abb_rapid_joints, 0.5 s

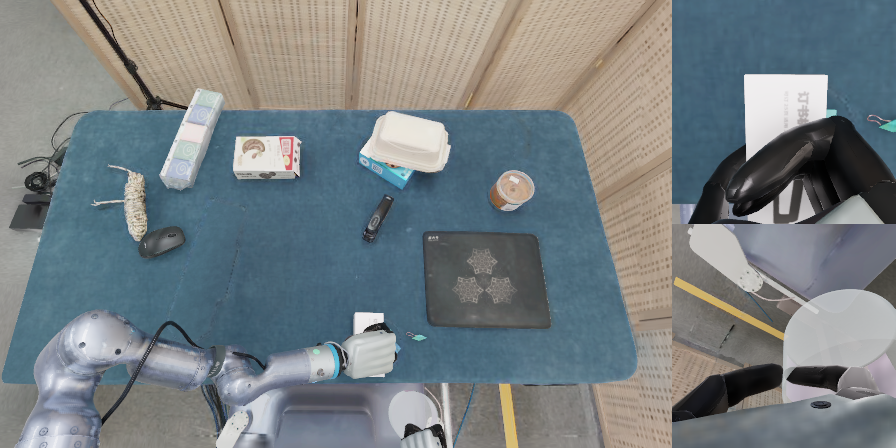R joints -23 -113 -24 -62 -103 88 -77, 65 -229 -44, 22 -31 -92, 83 56 0, 1, tips 5 101 102, -10 109 137, -18 87 88, -34 86 78, -50 86 70. L joints -72 -102 -9 -92 65 27 72, 251 -98 38, 20 1 -98, 0 -100 -1, 53, tips -8 91 121, 4 134 142, 15 84 91, 30 86 78, 46 87 67. Camera 226 -29 851, 34 0 -94, 1 -100 0
T_ROB_R: MoveAbsJ [-22.7,-113.4,-24.2,-62.1,-102.7,87.8,-77.1], vmax, fine, tool0;
T_ROB_R: g_MoveTo 0.7;
T_ROB_R: Set_thumb [5.3,100.7,102.2];
T_ROB_R: Set_index [-9.6,109.5,136.9];
T_ROB_R: Set_middle [-17.6,87.2,87.8];
T_ROB_R: Set_ring [-33.5,86.1,77.9];
T_ROB_R: Set_little [-50.5,85.5,70.0];
T_ROB_L: MoveAbsJ [-71.7,-101.6,-8.8,-92.1,65.3,27.4,72.1], vmax, fine, tool0;
T_ROB_L: g_MoveTo 52.9;
T_ROB_L: Set_thumb [-8.2,91.3,121.0];
T_ROB_L: Set_index [4.1,134.4,142.2];
T_ROB_L: Set_middle [15.2,84.3,91.2];
T_ROB_L: Set_ring [29.5,85.5,77.5];
T_ROB_L: Set_little [46.1,87.5,67.1];

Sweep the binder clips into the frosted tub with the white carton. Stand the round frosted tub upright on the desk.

T_ROB_R: MoveAbsJ [-21.2,-117.7,-22.0,-54.9,-100.9,85.7,-73.1], vmax, fine, tool0;
T_ROB_R: g_MoveTo 0.0;
T_ROB_R: Set_thumb [5.2,100.7,102.6];
T_ROB_R: Set_index [-9.6,109.6,136.9];
T_ROB_L: MoveAbsJ [-77.6,-105.6,-14.6,-82.0,66.6,21.3,65.6], vmax, fine, tool0;
T_ROB_L: g_MoveTo 7.3;
T_ROB_L: Set_thumb [-8.2,90.6,121.8];
T_ROB_L: Set_index [4.0,134.5,142.2];
